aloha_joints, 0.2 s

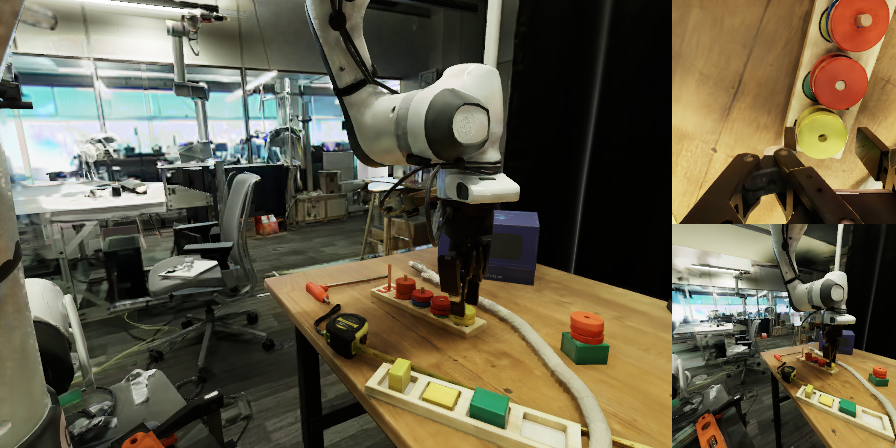R joints 5 21 -7 -126 2 147 78, 558 -20 40, 0 -1 -100, 99 15 0, 45. Camera 64 -303 290, 63 75 -21, 76 -65 -3
[0.092, 0.361, -0.120, -2.194, 0.040, 2.561, 1.363, 0.55]

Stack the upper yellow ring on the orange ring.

[0.088, 0.356, -0.116, -2.202, 0.049, 2.565, 1.355, 0.51]
